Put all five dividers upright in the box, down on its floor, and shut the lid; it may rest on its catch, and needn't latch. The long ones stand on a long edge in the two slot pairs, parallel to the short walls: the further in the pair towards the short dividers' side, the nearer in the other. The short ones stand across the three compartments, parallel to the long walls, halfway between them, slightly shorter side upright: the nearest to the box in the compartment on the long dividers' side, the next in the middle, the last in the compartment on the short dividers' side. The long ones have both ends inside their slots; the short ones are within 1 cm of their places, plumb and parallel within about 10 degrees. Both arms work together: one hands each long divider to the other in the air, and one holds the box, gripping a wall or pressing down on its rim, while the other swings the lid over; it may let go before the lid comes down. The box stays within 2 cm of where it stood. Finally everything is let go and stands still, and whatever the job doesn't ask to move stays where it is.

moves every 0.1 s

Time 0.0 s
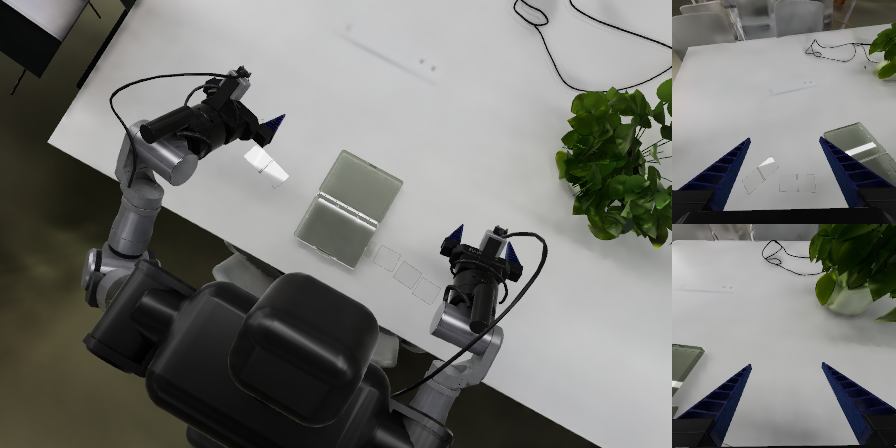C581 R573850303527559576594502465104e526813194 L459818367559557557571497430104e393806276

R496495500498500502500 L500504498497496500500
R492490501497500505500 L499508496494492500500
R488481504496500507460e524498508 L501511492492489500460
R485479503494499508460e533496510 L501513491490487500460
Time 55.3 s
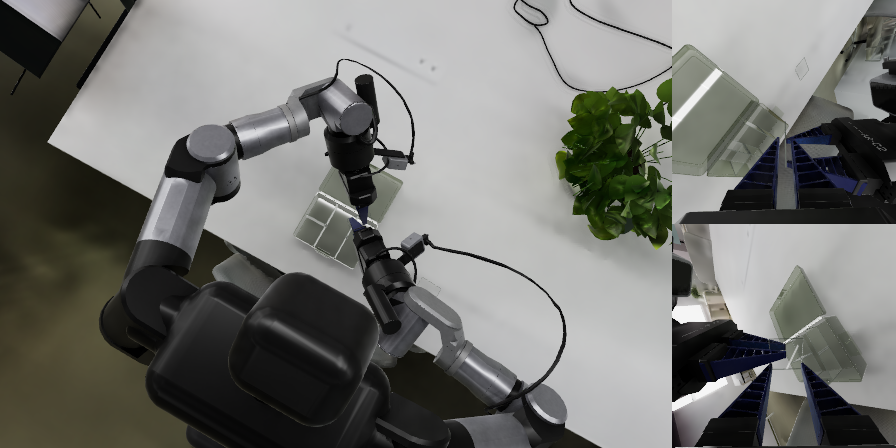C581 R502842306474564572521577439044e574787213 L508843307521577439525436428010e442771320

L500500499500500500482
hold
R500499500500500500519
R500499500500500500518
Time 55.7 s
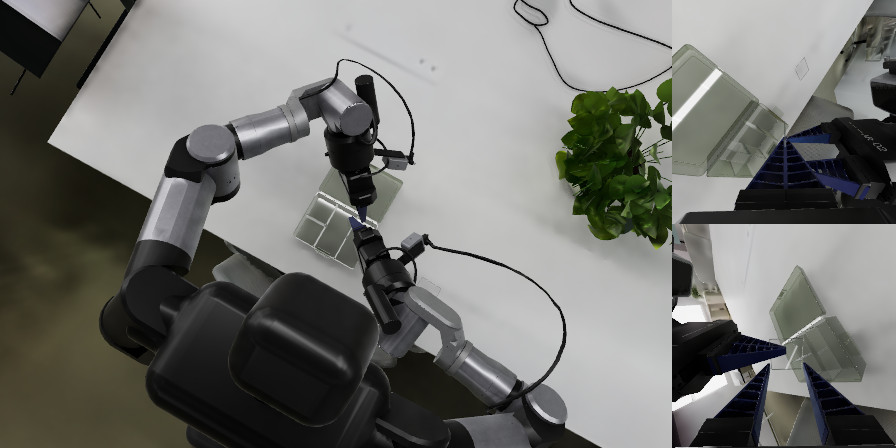C581 R502842306474564572521577439055e574787212 L508843307521577439525436428001e442771320

R504490490500500500512
R507482479
R513483473496504501500 L498501500503503499500
R517487471492508501500 L496501500505506498500
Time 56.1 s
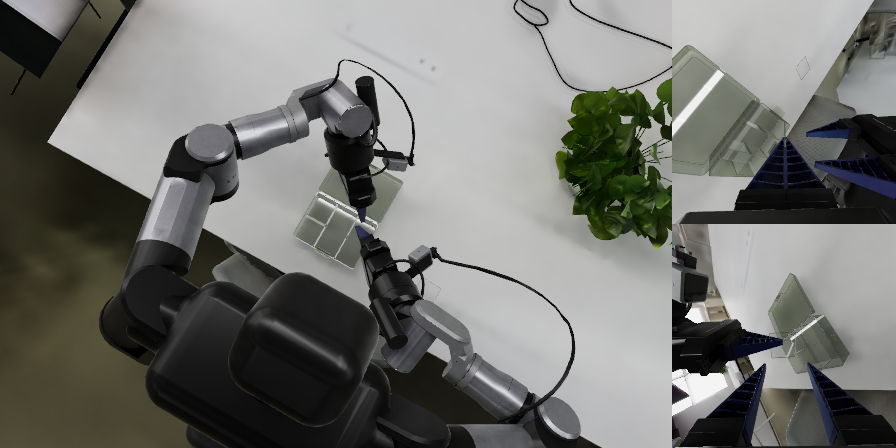C581 R507837298477567570519574436061e578782207 L508843307520578441523438425001e441771320

R514491479494506501500 L497500499504505499500
R513501485492508502500 L495501498507508498500
R517510487487512502500e498503499 L493502499512512496500
R519513488486513501500e497505503 L492501497513515496500
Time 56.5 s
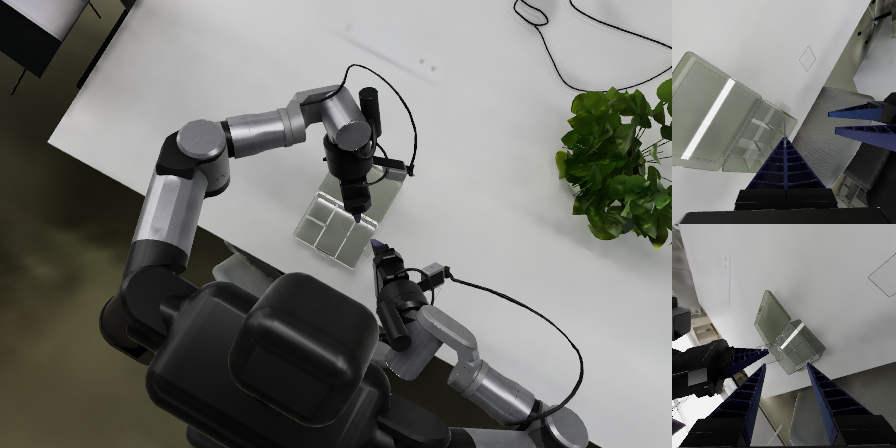C581 R514839291485577562507564423062e579780205 L505845307516585449510447416001e438769322

R519512490487513502500 L492500496512515496500
R520514490486513501500 L492500497512515496500
R520513491486514501500 L492501498513515496500
R519513491487514501500 L492501497513515496500
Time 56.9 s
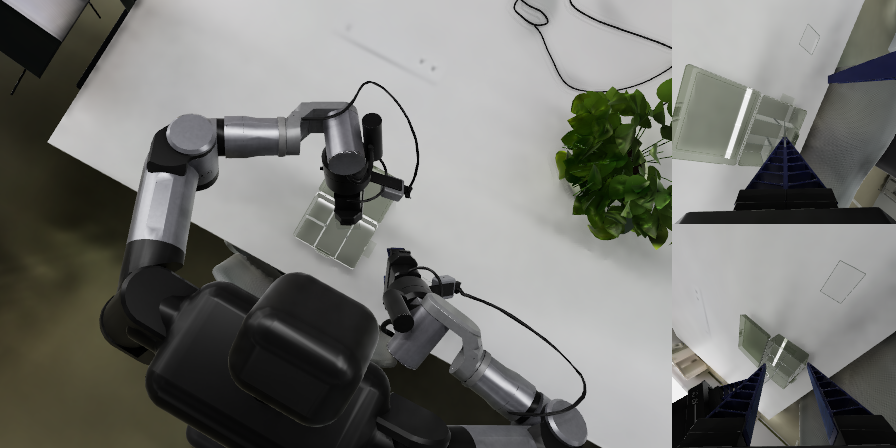C581 R522844286494588547490546412062e579781209 L501846306511592463489464407001e434766324

R520514491487513501500 L492500496512514496500
R520514491486513501500 L492500496512514496500
R521514491486514501500 L492501497513515496500
R521514491486514501500e496506506 L492502497513515496500
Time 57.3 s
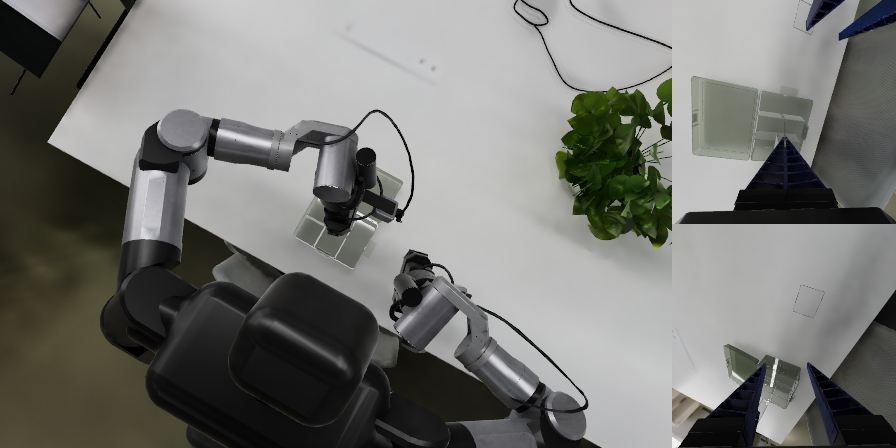C581 R530850281499596529472527408062e578781212 L498847305510597478469482407001e430764325

R521514490486514501500e495506505 L492502496512515496500e491501501
R520515490486514502500 L492508496512514496500e492506499
R520516490486514502500 L491515495511514496500
R516517493489511501500 L494514496506508499500
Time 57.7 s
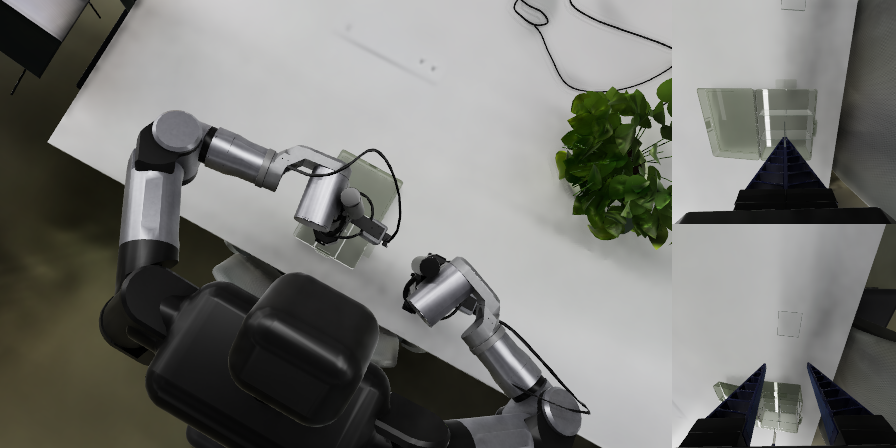C581 R537857277500600510454509412062e577783214 L495851305513599492451500413001e427765325

R511517495493507500500 L497508497
R507515495495505500500 L501505500
R505513495495504501500 L500505501
R503511496496503501500 L500504500
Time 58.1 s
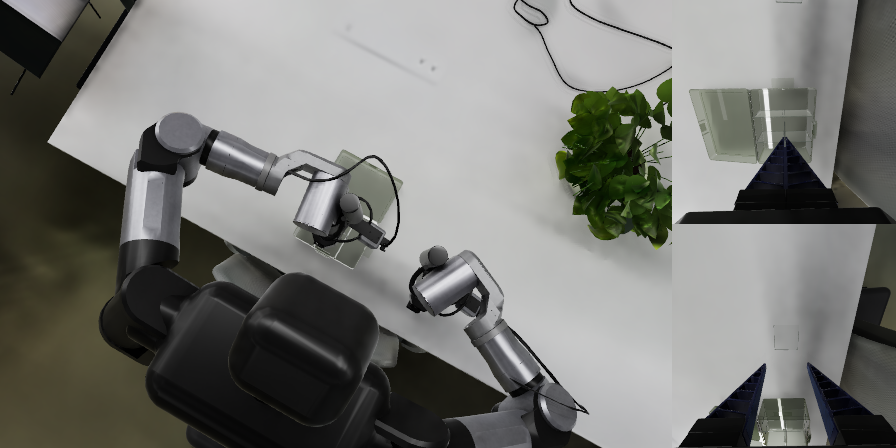C581 R541862275500600502448502415062e576784216 L495853304512599493450500413001e428767324

R502507498498502501500 L500502501
R500506499 L500503500
R500506499 L500504500
R499507499499501500500 L500504500
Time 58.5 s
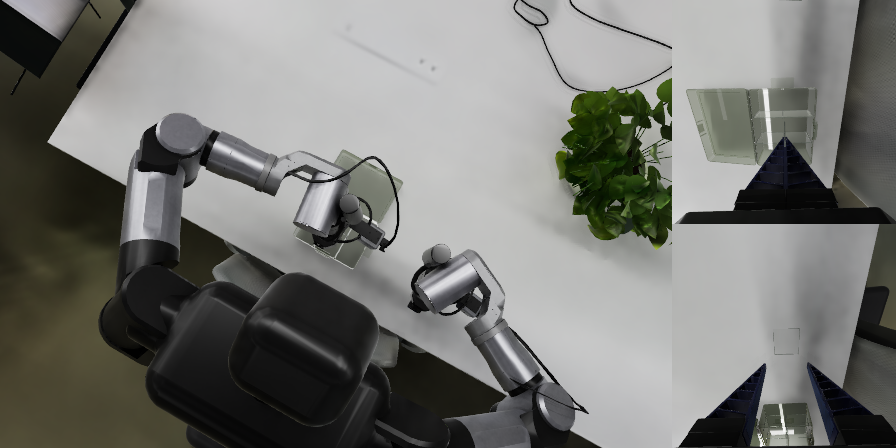C581 R541865275500600501447501415062e575785216 L494854304512599493451500413001e428767324

R499507498 L501503501
R499505498 L501502501
R500502499 L500503500
L500504500
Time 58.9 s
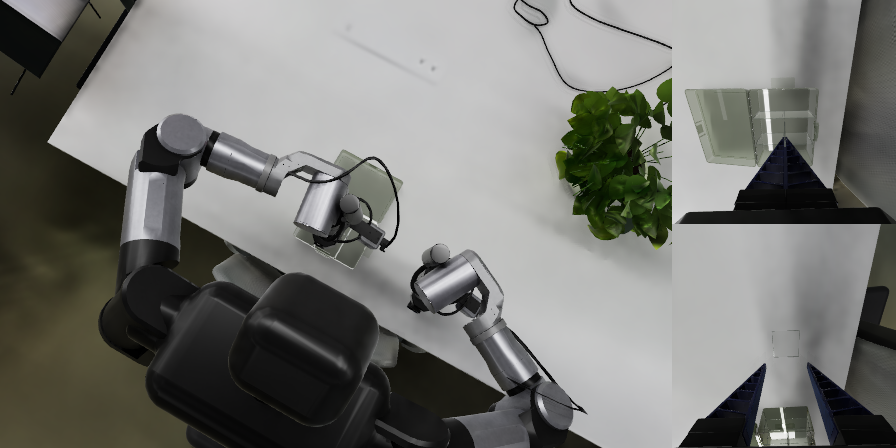C581 R541866275500600501446501416062e575785216 L495855304512599493451500413001e428768324

L500503500
hold
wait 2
R499502499 L500502501
R499503500 L500503502
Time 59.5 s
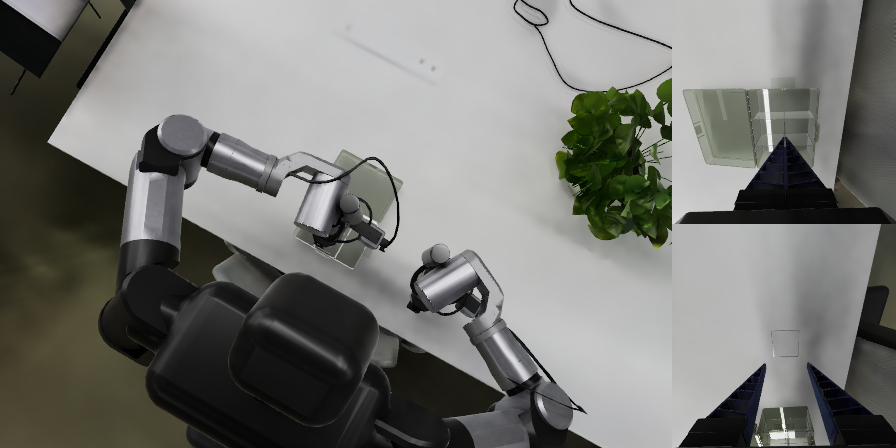C581 R541866275500600501446500416062e575785216 L495856304512599493450500413001e428768324

R500504500 L500504501
R500503500 L500503500
R500503499 L500503500
R500503499 L499503501
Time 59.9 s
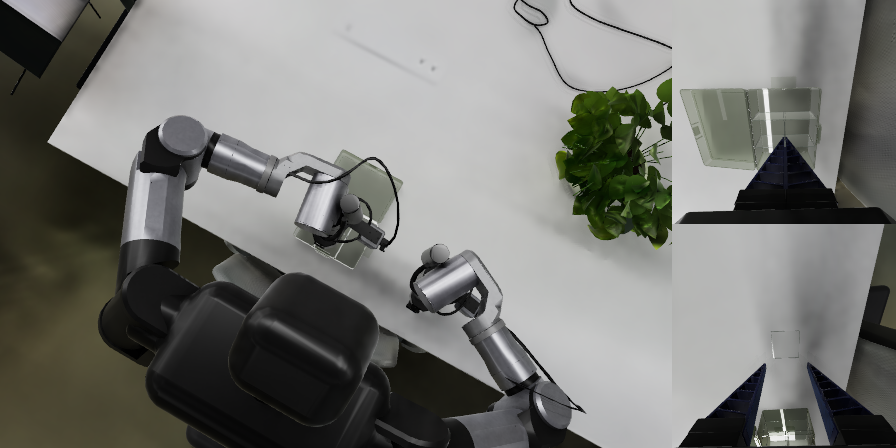C581 R541868275500600501446500416062e574786216 L495857305512599493450500413001e428769324

R501504499 L498502501
R500504500 L498502501
R500504500 L498501502
R500503500 L498502502
